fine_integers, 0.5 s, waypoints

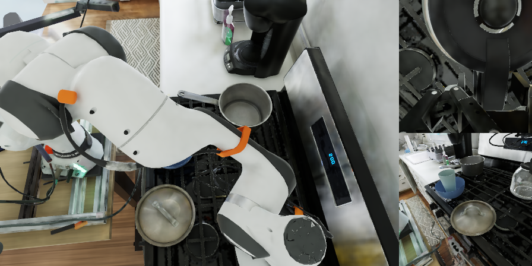R 564 -393 142, 1 -1 -100, 81 -59 1, 59. Camera 395 -406 905, 5 45 -89, 100 -9 0
56397,-39319,14239,27842,14220,18,5929

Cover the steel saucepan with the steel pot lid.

52596,-36962,21239,27044,15947,-22,5975
